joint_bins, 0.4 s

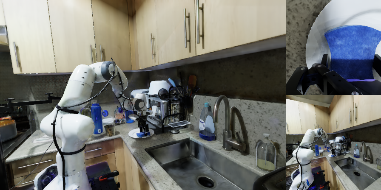R joints 40 30 -8 -110 4 140 27, 528 336 175, 1 0 -100, 0 100 0, 73. Camera 36 -669 632, 45 89 -11, 89 -46 -6

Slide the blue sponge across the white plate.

130 128 126 128 129 128 127 219
